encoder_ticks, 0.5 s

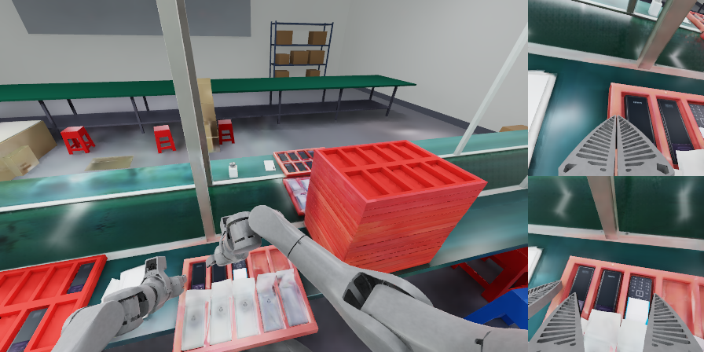R joints -45 2 -45 -78 64 -59 -50, 370 151 118, 39 26 -89, 38 -92 -10, 120. L joints 91 21 -4 -102 -44 39 12, 344 313 44, 66 -5 -75, 18 -96 22, 0. Base. Camera -111 25 806, 83 -2 -55, -1 -100 1
1541,2076,1539,1163,2781,1375,1484,120,3083,2288,2002,883,1553,2495,2186,0,0,0,2048

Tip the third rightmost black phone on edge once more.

1555,2076,1468,1306,2699,1490,1623,120,3081,2290,2005,888,1551,2513,2194,0,0,0,2048
